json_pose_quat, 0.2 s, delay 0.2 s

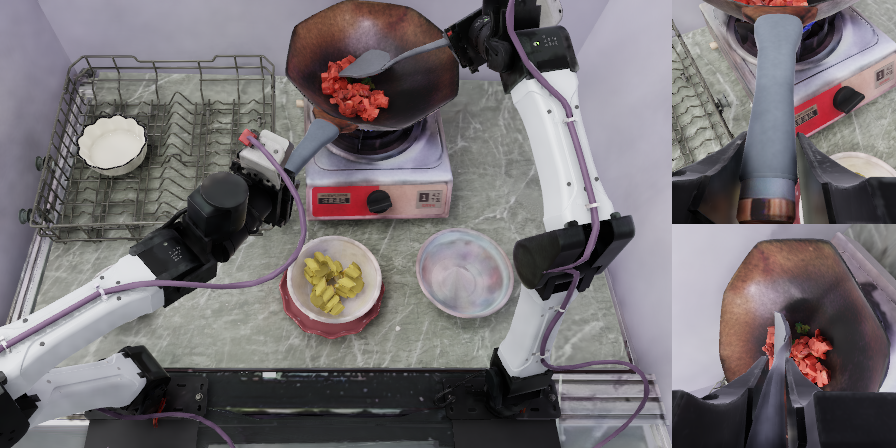R 502 -197 360, 84 -4 -53, -46 -55 -70, 12. L 287 74 259, 86 -46 -22, -47 -88 -1, 35. Camera -179 23 956, 48 -4 -87, -1 -100 4
{"right": {"position": [0.502, -0.197, 0.360], "rotation": [0.215, -0.766, 0.424, -0.432], "gripper": 0.012}, "left": {"position": [0.287, 0.074, 0.259], "rotation": [0.149, 0.758, -0.193, 0.605], "gripper": 0.035}}

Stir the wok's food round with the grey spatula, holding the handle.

{"right": {"position": [0.467, -0.209, 0.332], "rotation": [0.255, -0.782, 0.488, -0.292], "gripper": 0.000}, "left": {"position": [0.291, 0.073, 0.269], "rotation": [0.153, 0.746, -0.190, 0.619], "gripper": 0.000}}
